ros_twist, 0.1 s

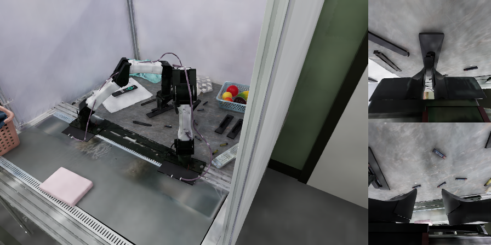R 242 -181 91, 16 -6 -99, -33 -94 0, 70. L 318 8 33, -6 4 -100, -49 -87 -1, 17. Camera -712 -644 902, 70 33 -64, 43 -90 0

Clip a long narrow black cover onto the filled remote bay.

right_twist: {linear: {x: 0.000, y: 0.000, z: 0.000}, angular: {x: 0.00, y: 0.00, z: 0.00}}
right_gripper: {position: 0.070}
left_twist: {linear: {x: 0.001, y: -0.002, z: 0.003}, angular: {x: 0.00, y: 0.00, z: 0.00}}
left_gripper: {position: 0.000}
